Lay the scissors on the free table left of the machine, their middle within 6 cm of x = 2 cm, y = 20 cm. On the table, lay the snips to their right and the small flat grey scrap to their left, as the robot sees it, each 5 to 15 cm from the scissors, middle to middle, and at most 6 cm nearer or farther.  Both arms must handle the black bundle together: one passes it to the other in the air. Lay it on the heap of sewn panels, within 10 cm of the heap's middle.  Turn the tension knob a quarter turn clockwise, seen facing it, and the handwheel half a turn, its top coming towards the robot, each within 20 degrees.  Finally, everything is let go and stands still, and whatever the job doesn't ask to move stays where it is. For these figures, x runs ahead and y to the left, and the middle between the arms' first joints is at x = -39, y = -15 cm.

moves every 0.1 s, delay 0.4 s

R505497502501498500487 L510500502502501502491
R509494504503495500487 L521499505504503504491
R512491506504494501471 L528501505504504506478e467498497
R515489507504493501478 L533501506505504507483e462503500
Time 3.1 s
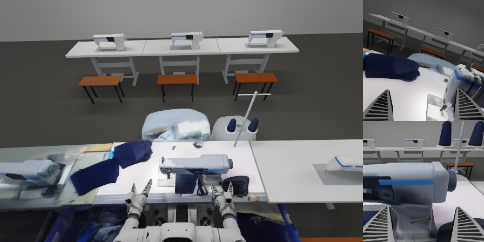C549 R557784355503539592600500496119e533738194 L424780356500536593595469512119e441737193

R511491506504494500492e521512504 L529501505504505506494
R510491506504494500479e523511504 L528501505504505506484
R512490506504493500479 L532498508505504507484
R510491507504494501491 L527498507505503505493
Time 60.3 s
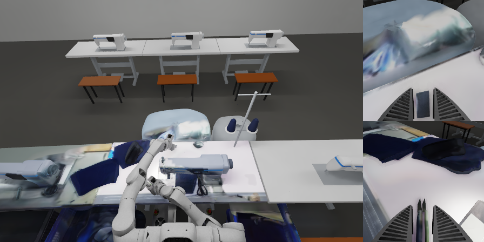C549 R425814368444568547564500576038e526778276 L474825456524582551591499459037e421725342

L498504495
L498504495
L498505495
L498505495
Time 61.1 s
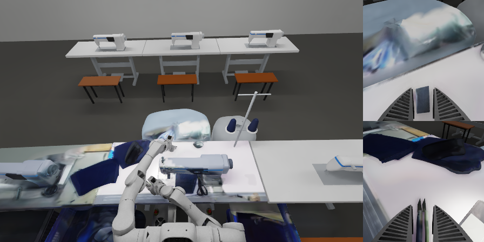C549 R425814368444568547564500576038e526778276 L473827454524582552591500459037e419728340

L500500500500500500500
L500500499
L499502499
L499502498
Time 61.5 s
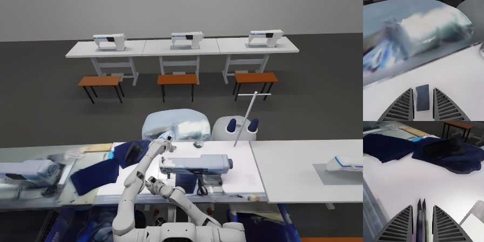C549 R425814368444568547564500576038e526778276 L473827454524582552591500459037e417729339

L499502497
L499502498500500500495
L499502498500500500495
L500502498500500500494
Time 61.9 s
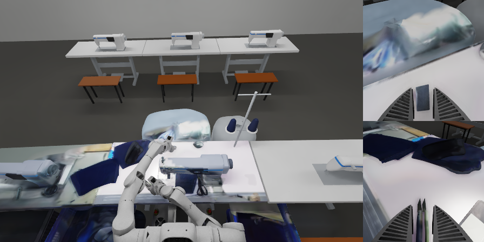C549 R425814368444568547564500576038e526778276 L473827454524582552591499459037e417729339

L501501499500500500494
L500501499500500500494
L500501499500500500494
L500501499500500500494
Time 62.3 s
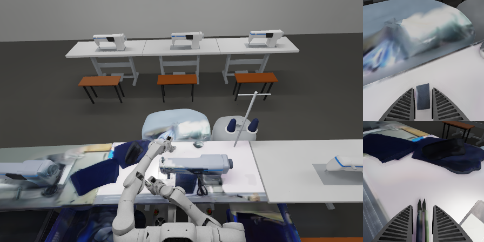C549 R425814368444568547564500576038e526778276 L472827453524582552591500458032e416730339

L500501500499500500494
L500501500499500500494
L501500499500500500494
L501500499500500501494
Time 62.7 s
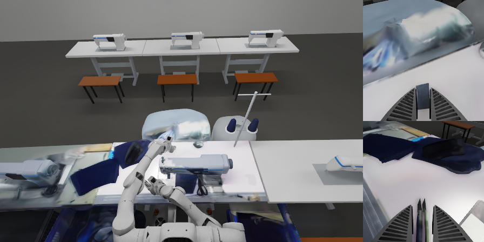C549 R425814368444568547564500576038e526778276 L472827453524582552591500459023e416730339

L500501499500500501495
L500500500500500500495
L499498500500500500507
L499495500
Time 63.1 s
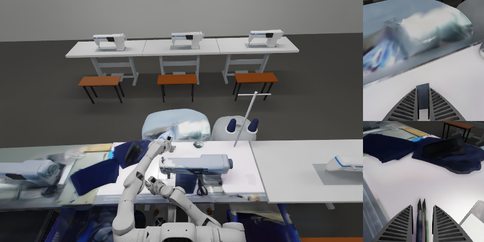C549 R425814368444568547564500576038e526778276 L472827453524582552591499459018e417730339

L500486500
L500478501
L500471502
L500467502
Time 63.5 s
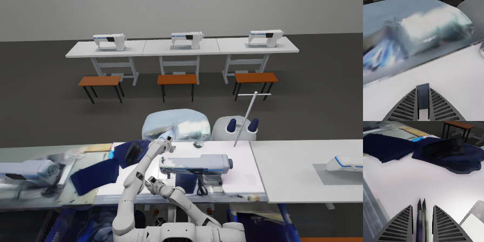C549 R425814368444568547564500576038e526778276 L472827453524582552591500459018e416730339

L500478502
L500491502
L500497501
L500497501
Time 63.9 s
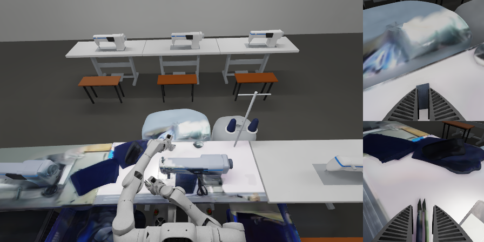C549 R425814368444568547564500576038e526778276 L472819452524582551591499459018e414728339

L500497502
L500497502
L500498501
hold
hold
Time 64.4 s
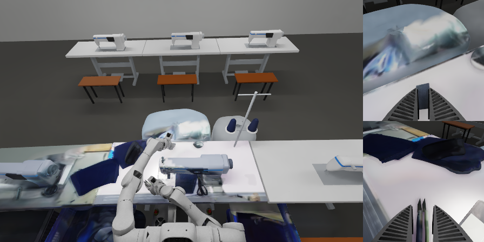C549 R425814368444568547564500576038e526778276 L472815453524582552591499459018e414727339

hold
R510499493501499500500 L491501495501505500500
R520499486501498501500 L482502490501510500500
R526501480500496500495 L470504485502511500500
R531502480500496500495 L466502483504511499500
R528501484500497499494 L469504484503509499500
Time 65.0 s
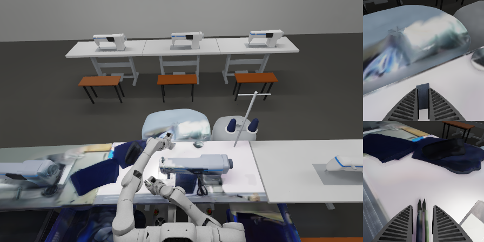C549 R425814368444568547564500576038e526778276 L472815453524582552591500459018e414727339

R528502484500498499492 L470505481503506498500
R534500488501499499494 L472503478505506497500
R530501487 L475505477504505498500
R530503487 L475505476503505498500
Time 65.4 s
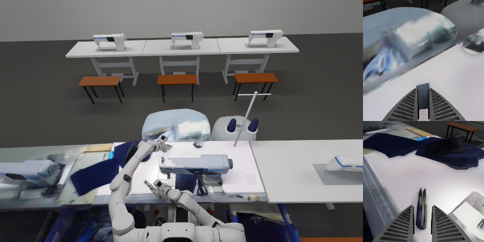C549 R435813359440567545560501580033e539781272 L464815446535580549582499443018e398727332

R533502488 L475504474503506497500
R530501490500501500500 L476505476503505497500
R530501492500503500500 L476504475503504497500
R533501494499503500500e530493485 L476504472503505497500
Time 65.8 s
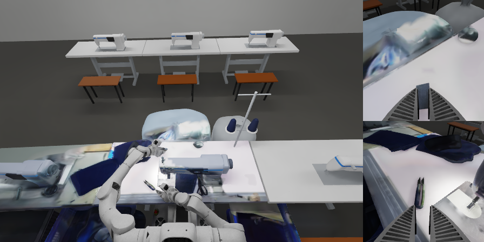C549 R447813354440567544559499581026e551781269 L454815438541575551578500437018e385727322

R529502494499503500500e530492489 L478506474502505498500
R532502499500504500500 L478505474502505498500
R534502498500504500500 L477503472503505498500
R529503496500504500500 L479504473502504498500
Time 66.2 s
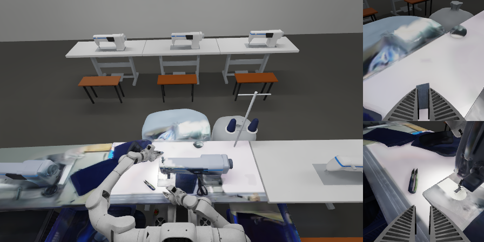C549 R460813351441567546561500579026e562780262 L445815429549570552573500431018e375726310

R529502495499504500500 L479505472501504498500
R532501495499504500500 L478504471501505498500e491495477
R528502495499503500500e527483484 L479504474501504499500e493497480
R528503495499504500500e526481483 L477513470499503500500
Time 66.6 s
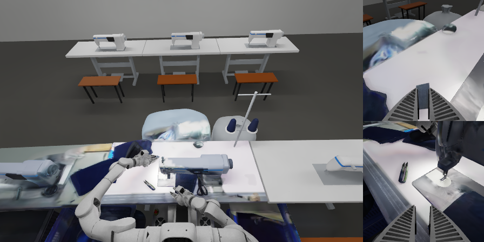C549 R473813351444567549566499575026e573776256 L436815420554567551568501427018e369722301

R535502500500506500500 L474509471500503499500
R529503497499506500500 L475504477
R528504495498506500500 L474504478500501500500
R532502501499508500500 L471503477e497494486
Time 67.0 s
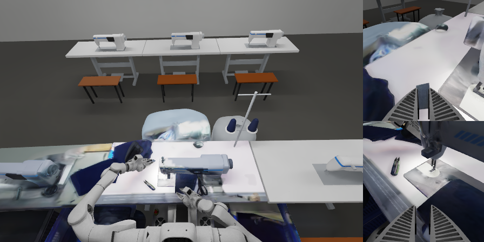C549 R486814350447567552570500571026e582770248 L429815410559564549564501423018e365719293

R527503499499507500500 L473504479500502500500e498497487
R527502501499509501500e502489481 L474517470497502500500
R532501505499511501500e498492481 L470508476
R529502504499510500500 L472503481
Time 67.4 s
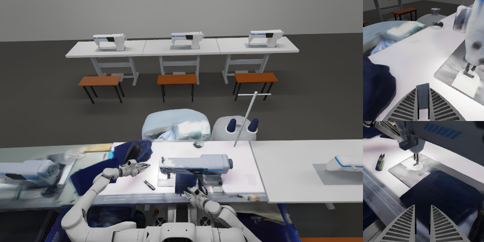C549 R500814351454568557577499564026e587764240 L419814403561562549562501422018e364715288

R529502505498512500500 L472504480
R532501509499514501500 L471504477e499497489
R529501509499512501500e488503490 L474504479e499500488
R529504508499511500500 L475517466496500501500
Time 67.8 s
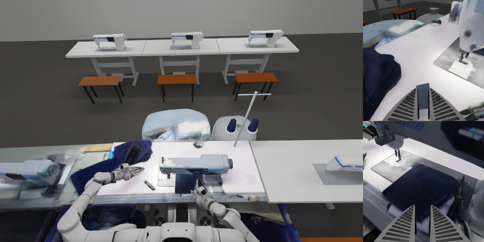C549 R513815353461569562584499554026e588761232 L408816394562562548561500421018e363712284

R533506510499512499500 L474511468
R528506508499511500500 L477514468497500501500
R518509507500506501500 L477513468
R512513506 L476510466
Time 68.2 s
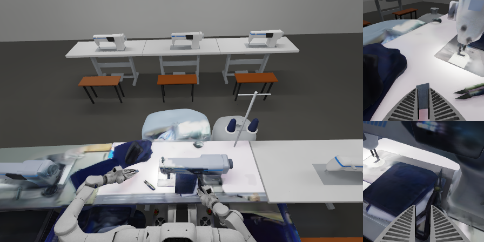C549 R525815356472570566592500539026e583762228 L397814389562561549561502421018e363711281

R511512506 L478510468497500500500
R507506504 L479511468497500501500
R503501502 L476508469e496513477
R502499502 L482511471497501500500e496518475
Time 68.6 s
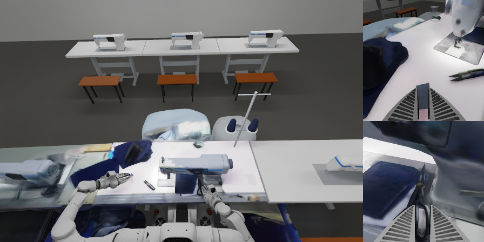C549 R534819358479570568596501528026e579763226 L387815380561562549561502421018e363710277

R502499502 L485513480
R502499502 L486511488
R502499503 L488513490
R502500502 L490512493e501519494
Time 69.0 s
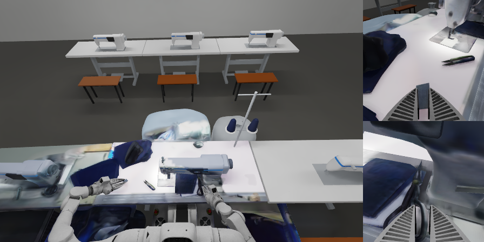C549 R535821359480570568596501528026e581762225 L378817369561564547560501420018e362712272

R501499502 L494506498501500501516e501513494
R501499501 L499501501501499500516
L501501499500500500510
L501503497
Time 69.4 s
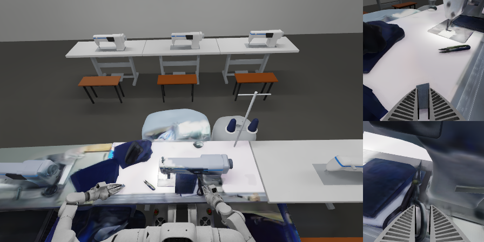C549 R536821359480570568596501528026e581762225 L373823363561564546561500421018e362718269

L500502498
L500502498
hold
hold
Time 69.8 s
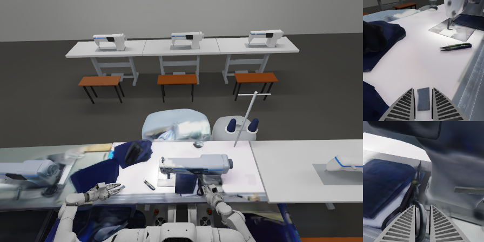C549 R536821360480570568596501528026e581762225 L372824363561564548562501421033e362721267

hold
L499491498
L498481497
L497476490499498500500
L495477485498496500500
L499494477495497499500e499491472
L498499478495496499500e500498469
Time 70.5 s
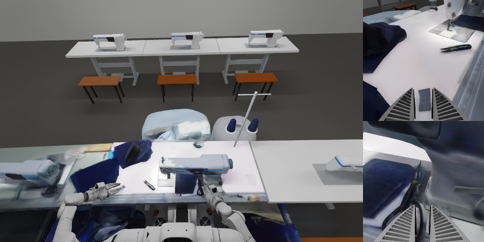C549 R536821359480570568596501528026e581761225 L372820363560563548561502421033e362719266

L496488488499494499500
L497491488499494499500
L497495488498495500500
L497496491499496500500
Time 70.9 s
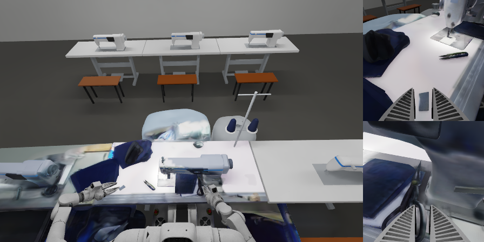C549 R536821359480570568596501528026e581761225 L369810361558564551565502424033e361712258

L498497493499497500500
L498496496
L499497497499498500500
L499497497
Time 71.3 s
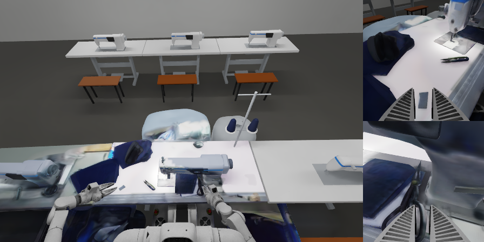C549 R536821359480570568596501528026e581761225 L367805358555564555570501429033e361710248

L499497496500498500500e500491497
L498496497e500490497
L501499496499499500500
L501498500
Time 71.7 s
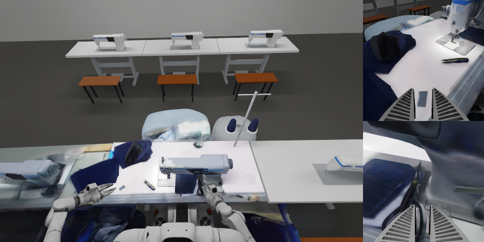C549 R536821359480570568596501528026e581761225 L367803356553564556572501431033e362709244

hold
hold
hold
R500502500499500499500
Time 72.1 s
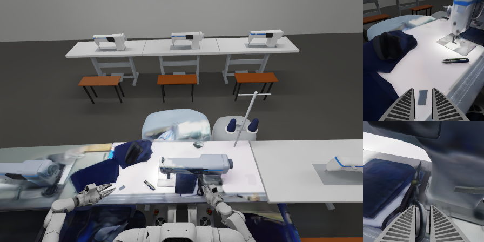C549 R536821359480570568596501528026e581761225 L366802355552564556573501432033e362706243

R499504500
R497506499
R498505499
R499505500
R498506499
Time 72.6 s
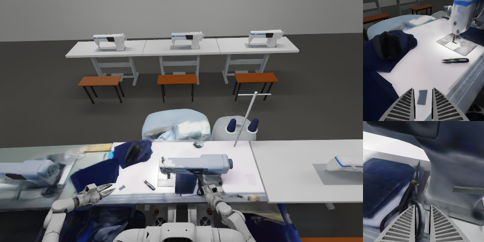C549 R537821360481570568596500527026e581762226 L366802355551564557574500432033e362706243

R498507499
R498505498
R499505497
R499506496
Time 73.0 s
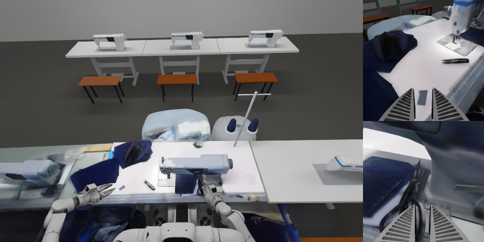C549 R536823360481571568596500527026e581762226 L366802355551564557574500432033e362706243

R498506496
R498505496
R499505495
R499506494
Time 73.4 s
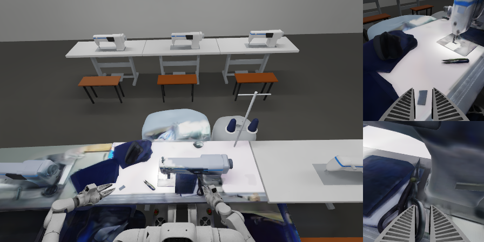C549 R537824360481570568596499527026e581761225 L366802355551564557574500433033e362706243

R499507494
R499507494
R499507493
R499507493
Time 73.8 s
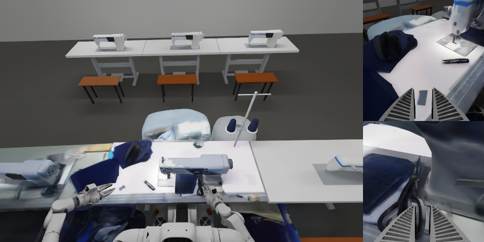C549 R537826359481570568596499527026e581760224 L366802355551564557574500433033e362706243

R500500500500500500500
hold
hold
hold
